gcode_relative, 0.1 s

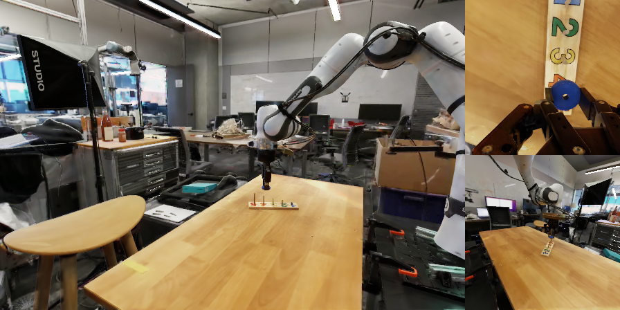R 632 -101 95, -1 -1 -100, -50 87 -1, 37. Camera 263 828 432, 49 -85 -20, -86 -50 1

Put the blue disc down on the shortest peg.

G91 G1 X-12.3 Y-7.2 Z-3.0 A0.0 B0.0 C0.0 S0.0
